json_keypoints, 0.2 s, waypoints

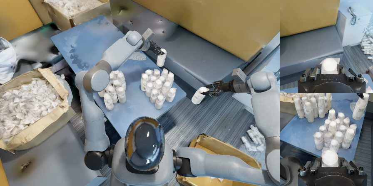R 393 -323 341, 24 55 -80, 91 -41 0, 40. L 694 -90 311, 39 -62 -68, -85 -53 -1, 39. Camera -92 12 1170, 47 3 -88, 8 -100 1
{"right": {"points": [363.7, -389.3, 436.0, 365.8, -310.6, 340.6, 420.3, -334.9, 340.4]}, "left": {"points": [647.2, -15.4, 393.1, 669.6, -105.2, 311.3, 719.2, -73.9, 311.6]}}

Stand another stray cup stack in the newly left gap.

{"right": {"points": [363.7, -389.0, 436.1, 372.9, -313.5, 340.7, 413.4, -331.6, 340.6]}, "left": {"points": [648.4, -27.7, 334.5, 682.9, -111.6, 252.9, 718.9, -85.2, 253.1]}}
